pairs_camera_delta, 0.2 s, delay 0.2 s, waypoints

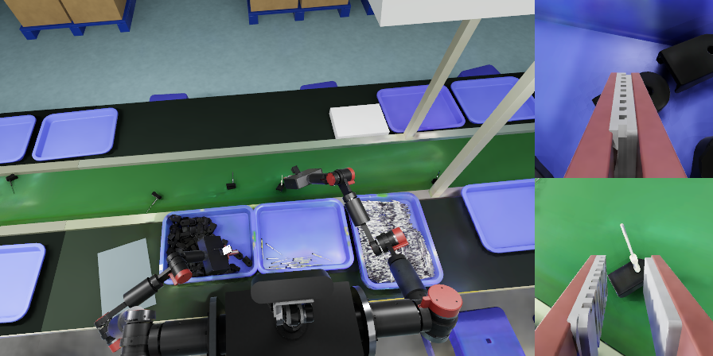R 94 2 1439, -49 0 87, 83 -32 47, 17. L -135 311 1344, 64 10 76, 35 84 -41, 0. Camera 1347, -3 -52 -85

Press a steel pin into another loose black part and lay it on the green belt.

R: position x=+0 y=+0 z=+1 rotation rx=+0.7 ry=+0.3 rz=-1.5 grip=+1 | L: position x=+0 y=-1 z=+0 rotation rx=+0.3 ry=+0.1 rz=+0.0
